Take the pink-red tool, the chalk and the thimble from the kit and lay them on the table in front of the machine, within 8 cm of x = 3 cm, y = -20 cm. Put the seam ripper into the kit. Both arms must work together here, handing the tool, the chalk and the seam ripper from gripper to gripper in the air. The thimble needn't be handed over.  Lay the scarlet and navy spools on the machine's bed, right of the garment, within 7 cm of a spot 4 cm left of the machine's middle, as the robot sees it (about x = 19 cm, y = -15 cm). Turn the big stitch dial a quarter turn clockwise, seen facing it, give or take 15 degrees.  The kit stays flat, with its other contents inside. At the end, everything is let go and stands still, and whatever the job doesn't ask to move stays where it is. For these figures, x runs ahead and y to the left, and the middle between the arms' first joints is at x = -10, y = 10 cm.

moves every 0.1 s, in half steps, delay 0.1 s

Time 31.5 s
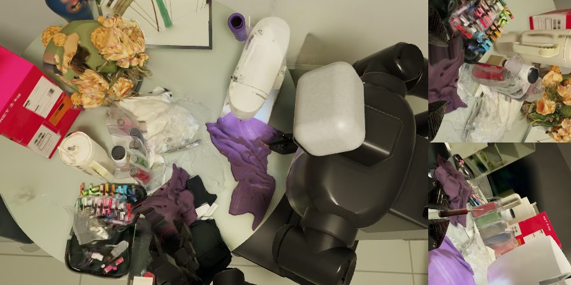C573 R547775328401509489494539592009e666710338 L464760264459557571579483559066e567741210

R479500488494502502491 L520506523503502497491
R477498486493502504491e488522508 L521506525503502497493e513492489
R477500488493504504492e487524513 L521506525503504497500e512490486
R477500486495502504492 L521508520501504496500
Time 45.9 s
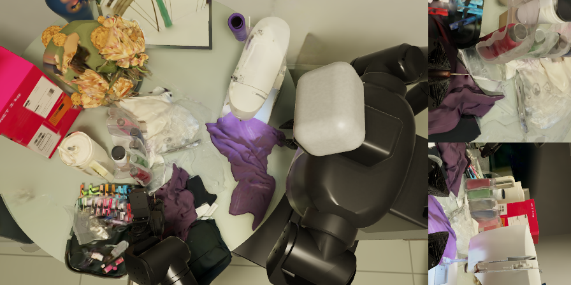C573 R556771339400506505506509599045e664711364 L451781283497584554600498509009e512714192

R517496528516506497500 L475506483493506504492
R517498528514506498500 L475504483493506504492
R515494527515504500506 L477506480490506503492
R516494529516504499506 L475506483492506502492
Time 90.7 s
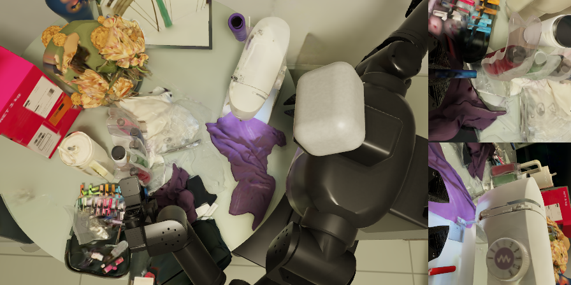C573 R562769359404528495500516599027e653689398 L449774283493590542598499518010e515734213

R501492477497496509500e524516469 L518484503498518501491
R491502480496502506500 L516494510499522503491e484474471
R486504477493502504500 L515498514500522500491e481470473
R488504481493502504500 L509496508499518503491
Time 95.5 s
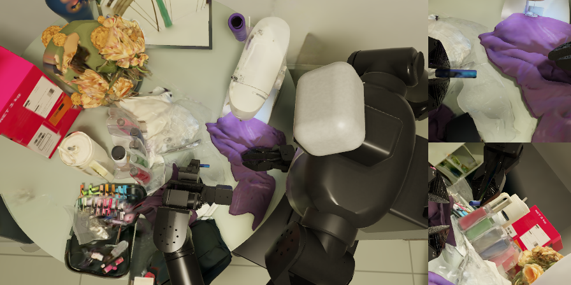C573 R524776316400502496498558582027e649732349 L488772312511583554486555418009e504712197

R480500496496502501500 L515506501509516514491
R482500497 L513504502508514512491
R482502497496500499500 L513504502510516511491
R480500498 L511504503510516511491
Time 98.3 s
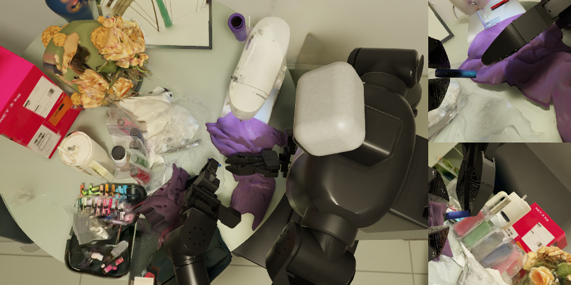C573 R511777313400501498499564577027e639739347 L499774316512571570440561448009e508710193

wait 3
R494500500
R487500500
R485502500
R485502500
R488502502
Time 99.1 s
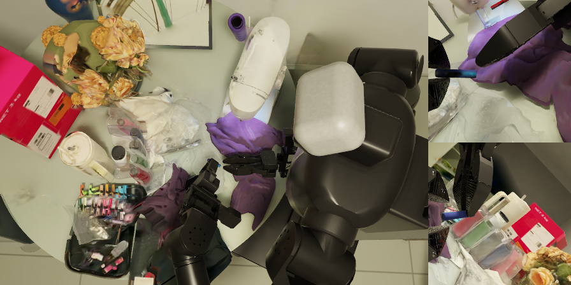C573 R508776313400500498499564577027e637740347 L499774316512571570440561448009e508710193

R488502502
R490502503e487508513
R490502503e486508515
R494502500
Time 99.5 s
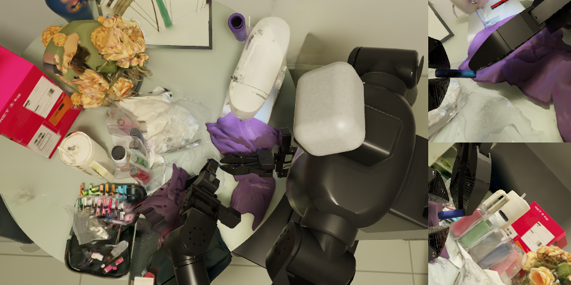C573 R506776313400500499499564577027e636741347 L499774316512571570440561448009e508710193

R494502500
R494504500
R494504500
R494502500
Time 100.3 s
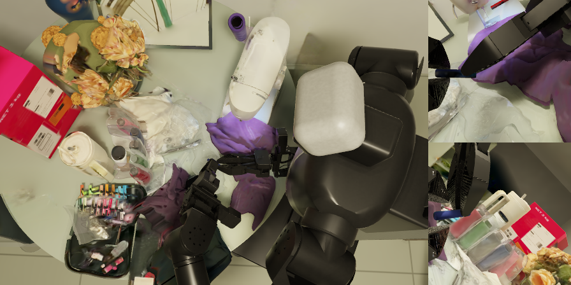C573 R503776313400500499499564577027e633742348 L499774316512571570440561448009e508710193

R494500500
R496502501
R500504500500498500473
R500504500500498500473
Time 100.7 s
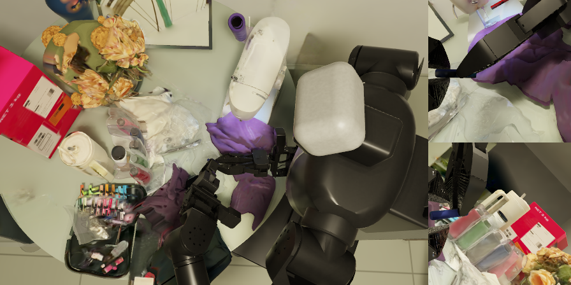C573 R502776313400500498499564576020e632743350 L499774316512571570440561448009e508710193

R502504499500500500481
R501500497502500499492
R501500497500500500492
R501500497500500500492
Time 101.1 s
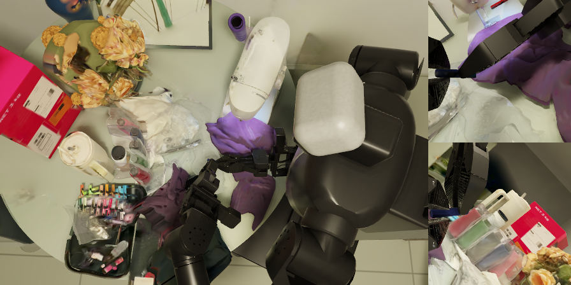C573 R502777314400500498499564577009e632743350 L499774316512571570440561448009e508710193

hold
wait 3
L500498500500500500519
L500498500500500500519
L500500500500500500516
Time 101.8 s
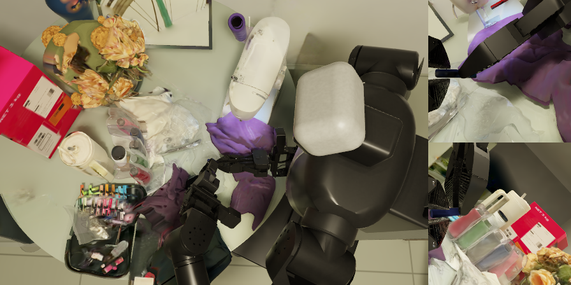C573 R502776313400500498499564577009e632743350 L498774316511571570440561448021e508710193

R499504504 L502500499500502500507
R499502504
hold
hold
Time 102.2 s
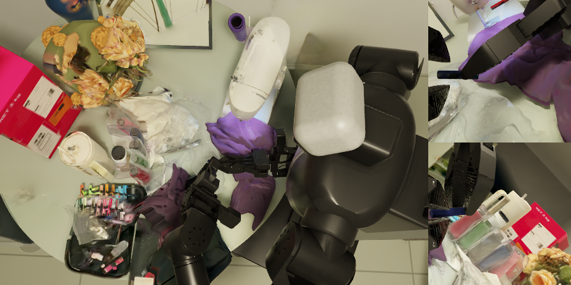C573 R502777313400500498499564577009e632743350 L498773316512571570439561449027e507710192

hold
L499492492
L496484482
L497478478
L499480477
L500482481
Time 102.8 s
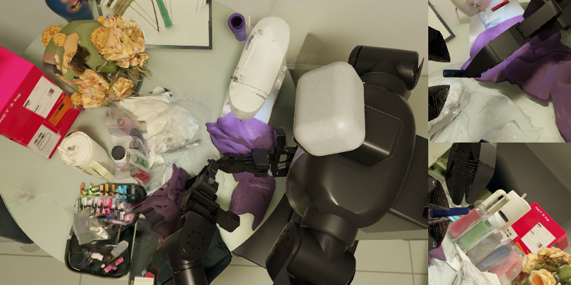C573 R502776313400500498499564577009e632742350 L498770312512571570439561449028e507706190

R509500503 L489494480494490494500
R520500504502498499492e508494518 L483502480489480485500
R522500503e511494520 L480506483487482487500
R523500499502498499492 L478506484487482487500
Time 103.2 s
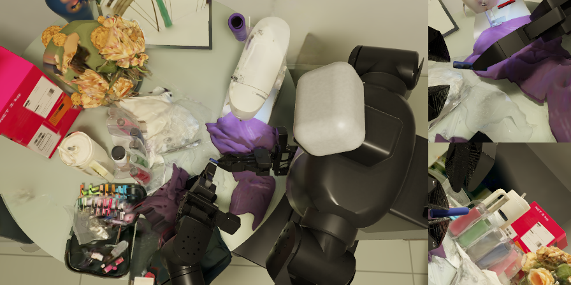C573 R505777314400501498499563578009e633742352 L495769309511574566449561439028e507703188

R523496501 L476502485489480485500
R525500498502498499492 L481504485489482487500
R523500501504498499492 L478506484487482485508
R526498502 L477506482486480483508
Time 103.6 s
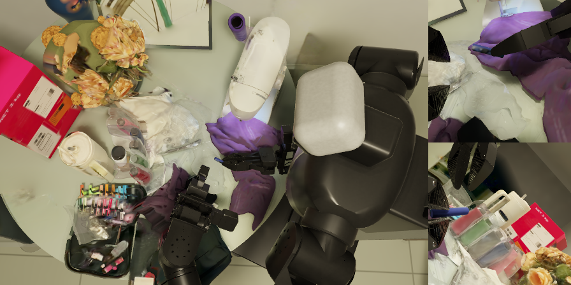C573 R508776315400501497498562579009e635740354 L492770306510578562463561430028e507702188

R523498501 L477502486489482487506
R523500501503500501492 L481504485487482487500
R526498502504500501492 L478504484487480485500
R523502501 L481504487489482487500
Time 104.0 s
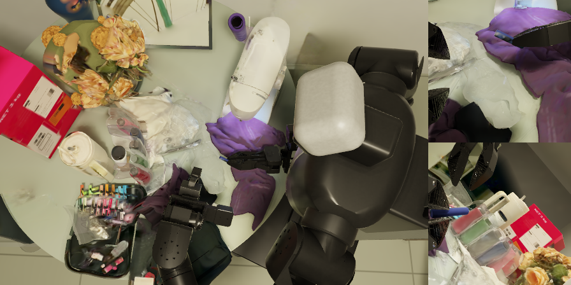C573 R513776316400501497498560580009e638739356 L487771302511583555482556419035e506703189

R524500503502498499492 L479504486489482487500
R524498503 L480504483486480483500
R524500503504500499492 L481504485487482487500
R523498501 L481504487489482487500
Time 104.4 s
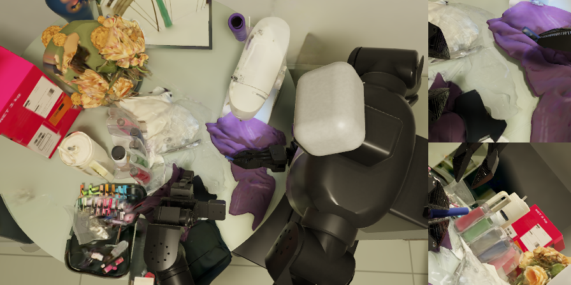C573 R518776317400501496498558581009e641737357 L482771299512586549499549413035e505703190

R525498505502500499492 L480504483488478483500
R522500503 L479504486489482487500
R522500503504498499492 L481504487489482487500
R526500502 L479504486489478485500
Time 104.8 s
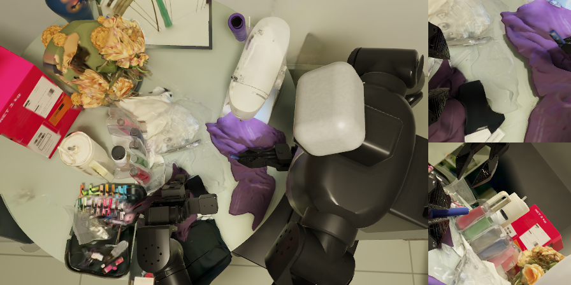C573 R521776317400502496498557582009e643735358 L479772296515588544514542410035e505704191

R524500503e518488498 L481502485490480489500
R524498503503500501492 L481502485492480488500
R525498505504500501492 L478502484491478486500e502514506
R525502505 L476504485490478489500e501514508
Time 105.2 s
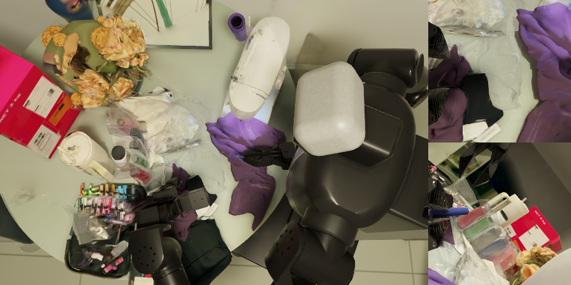C573 R526775318400502496497555584009e646733359 L474773292518590539534532411035e504705192

R525502507503500497492 L481504487492478488500
R525500505 L481504485491478486500
R525500505504498499492 L479502486492478488500
R523500505 L479502488495478491500
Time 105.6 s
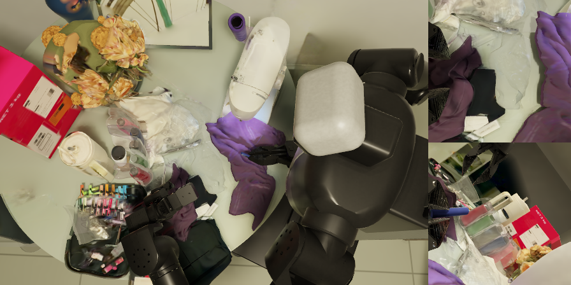C573 R531776320400503495497553585009e649730361 L470774289520591536550522417035e504706193

R521500508504500499492 L481502487495480491500
R521500506 L482504485495482491500
R516498505503500497492 L486502488496484493500
R514500504 L486500490496486495500
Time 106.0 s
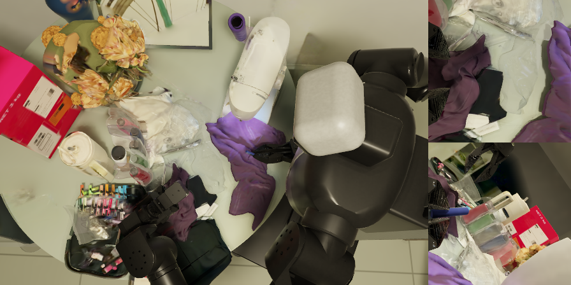C573 R534776322400504495498551586009e650728363 L466775287520591536562517423035e504707193

R514500504 L487500492496486495500
R514500504502500499492 L487500492496486495500
R514502504 L489500493498488494500
R512500505504500499492 L492500494499490496500
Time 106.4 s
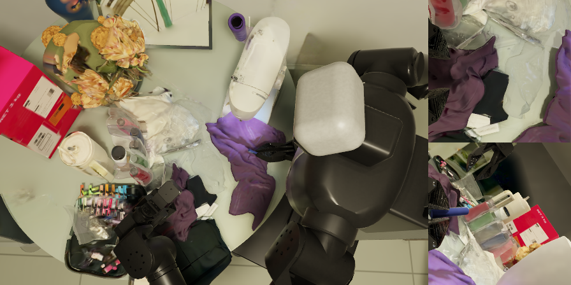C573 R536776322400505495498550587009e651727364 L464775285520591536569513429035e504707193

R511500503 L492502494499490496500
R509500501 L494502496499492496500
R507500502 L496502495499494496500
R508500504501500497492 L496502495499494498500
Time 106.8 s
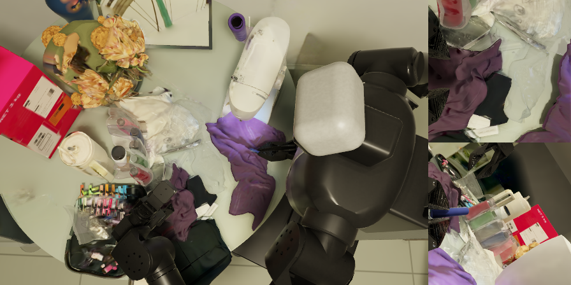C573 R538776323400505496499549587009e652726365 L462775284520591536573511433035e504707194

R509500503 L494500496499492498500
R508498499 L496502495497492497500
R506500500 L498502494497494497500
R507498502 L497500497499496498500
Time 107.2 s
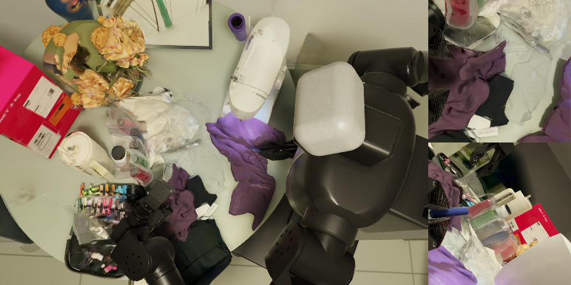C573 R539776324400507496499548588009e653725366 L461775283519591536577508437035e504707194

R507500502502500499492 L497500497499494498500
R507502502 L494500496499492498500
R507500502 L496500495499494498500
R507500502501500497492 L496502495499494498500
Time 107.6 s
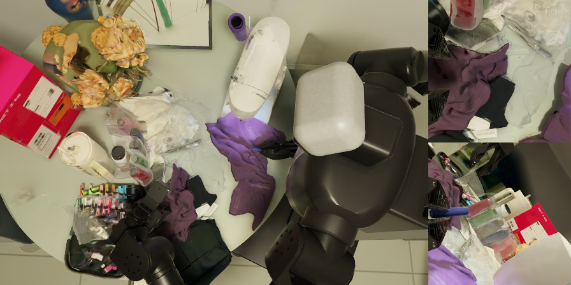C573 R540776325400507496499547588009e653724366 L459775282519591536580507440035e504707194

R507500502 L496502495499494498500
R507500502 L496502495499494496500
R506500500 L498502494
R504500499e508496491
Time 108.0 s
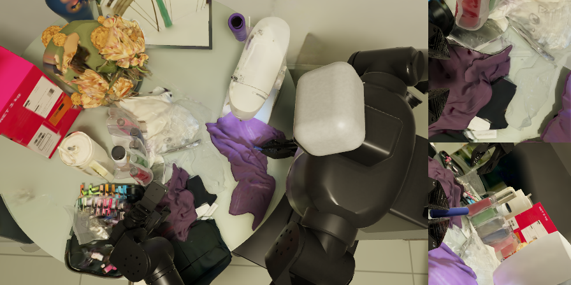C573 R541776325400508496500547588009e654723366 L459776281519591536582506443035e504707194

hold
hold
hold
hold
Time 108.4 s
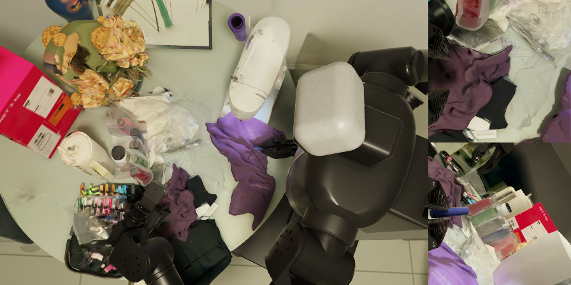C573 R541776325400508496500547588009e655722366 L459775282519591537582506443035e504707194

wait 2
R509500508504500499492 L491502492497488499500
R517500513505500496492 L481504485496476495500
R519502515507500496492 L481504485496476495500
R518502515507500496492 L479504486496474495500
R518502517506502494492 L479506488498472494500
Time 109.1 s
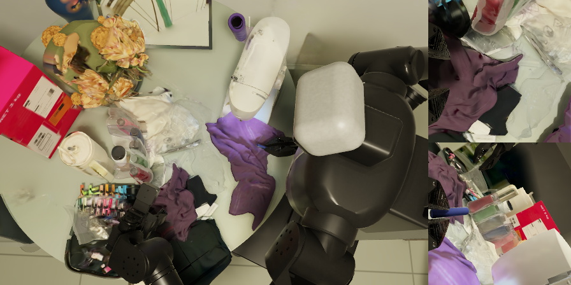C573 R544776328401511497502543590009e656720368 L454776278515592537591501459035e504707193

R516502518506502494492 L482504489499476496500
R516502516504500494492 L481504487497476499500
R516502518507500496492 L479504486497474499500
R516502518507500496492 L482504489499476496500
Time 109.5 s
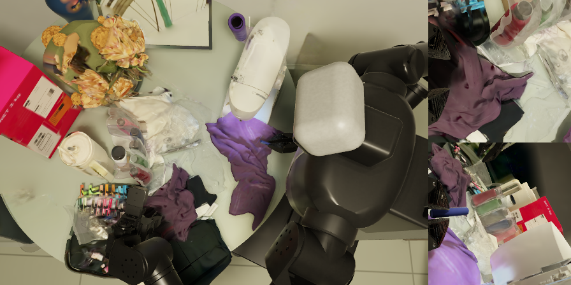C573 R547776332401514498504540592009e658716371 L449777274510592537597498478035e504707194

R514502518506500494492 L482504489499474498500
R515502520506502494492 L477504488499472498500
R514500517504502494492 L482504489499476498500
R514502517506500494492 L482504489498476501500
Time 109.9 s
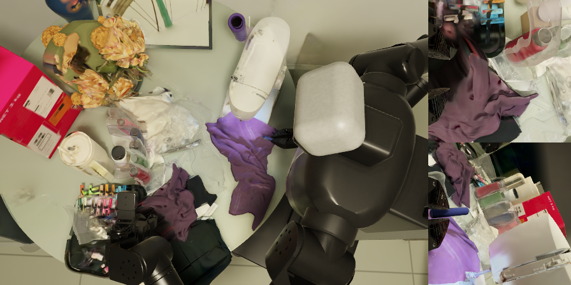C573 R550776335402519500507536593009e659713374 L445778271504592538600497497035e505709194

R513502521506500494492 L479504486498472501500
R511502520506500494492e509480508 L482504491500474500500
R511502520506502494492e509478508 L482504489500476500500
R512500524506502494492 L482504489499474498500
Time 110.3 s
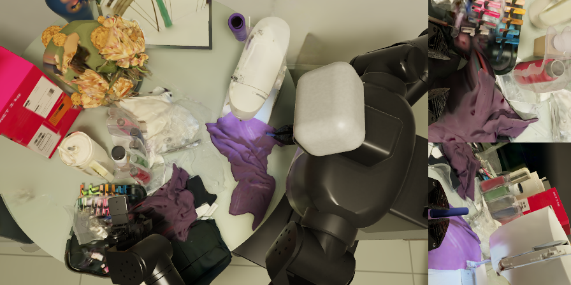C573 R553777339403523502510531594009e660709377 L441779268497593537599497516035e505712196

R511502522506502494492 L479504488499474498500e502526518
R511502522508502493492 L476504491500476500500e502526520
R511502520508500493492 L477506488500474500500
R509502522506500494492 L479508486498474501500
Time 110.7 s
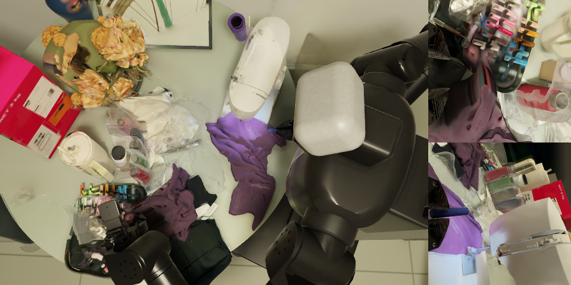C573 R555777344404527505512526596009e660705380 L436780264491594534594496535035e505716199

R504500513504500494492 L486502494500484500500
R507502515504502494492 L484502495500486500500
R509500520506502494492 L477504486498478501500
R509502522508502493492 L474504485498476501500
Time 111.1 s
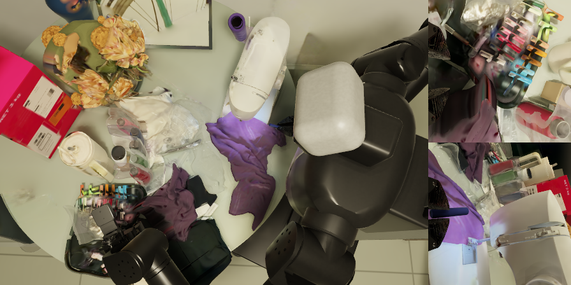C573 R556778348405531508515522596009e660702383 L433782261486594531588497548035e505718202

R505500515505500496492 L482502495501484502500
R507502515504500494492 L481502493501484502500
R509502520506502492492 L479506488500480500500
R509500522506502494492e501480510 L474506485500478500500
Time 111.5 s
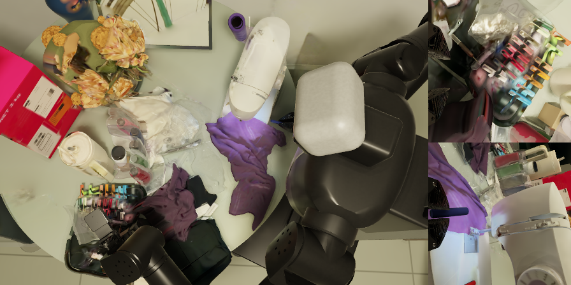C573 R558778351407535510517518597009e660700386 L429783259483594529582497558035e505721205

R508500518504500494492e502484506 L478504490500482500500
R506504519506502494492 L480506490500482500500
R505502522506502494492 L477506488498480501500
R505502523506502492492 L477508486498478501500
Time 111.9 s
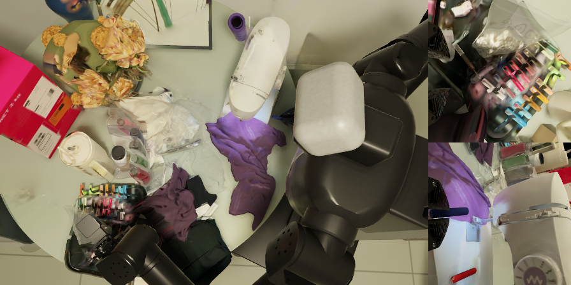C573 R559779356409539513519513597009e659696388 L424784255478594526572498569035e505725212

R506502525506502492492 L482512491497478499500e509554587
R504500513504500494492 L492512502499484496500e506540572
R500502513504500494492 L490512503501486497500e500522552
R498504520504502492492 L482512495502484499500
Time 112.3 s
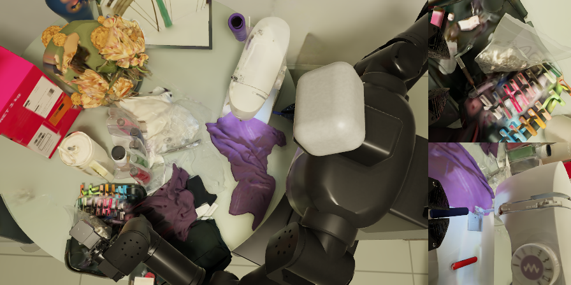C573 R560779359411542515521509597009e658693392 L421786253476595522565498576035e505731221

R497504524506502492492 L477510486500484500500
R497504524506502492492 L477510486500484500500
R497504524504502492492 L477510486500484500500
R498502513 L486506494500490500500e497506535
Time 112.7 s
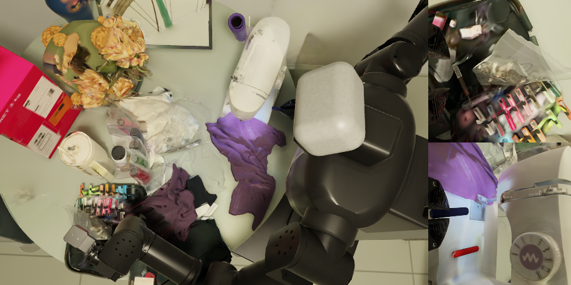C573 R560780365414548519524504597009e655691396 L417789250474595519555498584035e504732228

R490502509503500495492 L486506494500492500500e498508539
R485506513502502493492 L484514495502490499500
R480502515501502496492 L478514490500488500500
R478504516501502496492 L477512488500488500500
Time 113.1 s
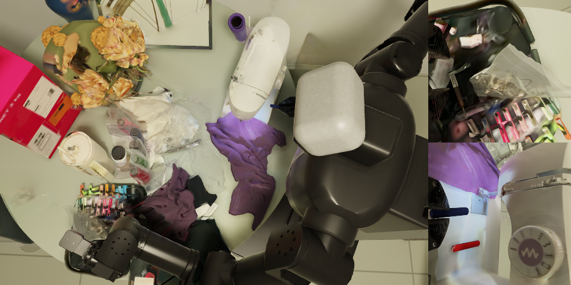C573 R558782367417551521525502597009e652690399 L413791247473595516548499588035e503732234

R478504516501502496492 L478512490500490500500
R478502516501502496492 L480510490500490500500e491496538
R480502515501502496492 L481510493502490499500e491496538
R481500512501502497492 L485512499504492499500
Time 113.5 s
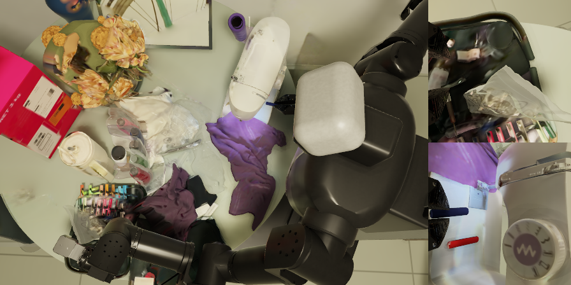C573 R555783370419555522527501596009e651690400 L410794244472595513542500591035e501731239

R486498509 L489504497
R487500506501500497492 L491504497501496502500
R485502507 L488506495500494500500
R482500508499500498492 L489508497500494500500e491490524
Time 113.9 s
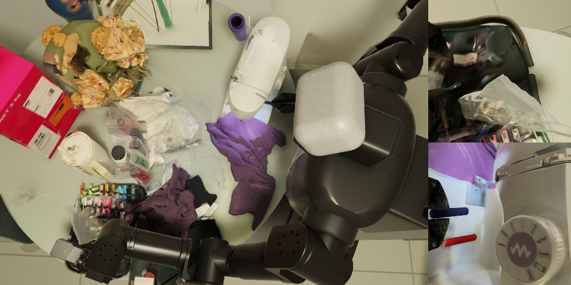C573 R553784371421556523528501596009e650691401 L408795242472595512539500592035e500730242

R485500507 L487504498501496502500e491492524
R485498505 L490506501502496499500
R487502506499500498492 L491504497500494500500
R487500506 L489502499
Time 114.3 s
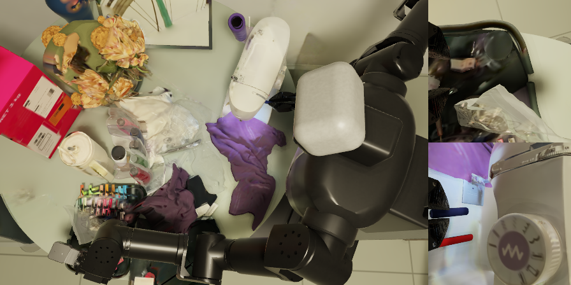C573 R551785372422558523529501596009e649691402 L405796241471595510535500594035e498728245

R489498504e504504494 L492504501
R490500503502500499492e506504494 L491502499500498500500
R493500504 L493502498500496500500
R490498503 L492500501
